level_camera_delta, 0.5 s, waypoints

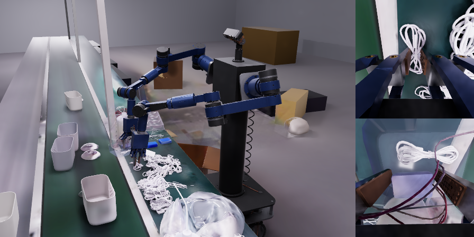R -286 839 1791, -5 99 -16, -79 -14 -60, 73. L -221 832 1573, -17 99 1, 90 15 41, 16. Camera 851, 0 34 94, 100 0 0

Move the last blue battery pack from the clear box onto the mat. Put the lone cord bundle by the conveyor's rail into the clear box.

R495475500500500500495 L500500500500500500493
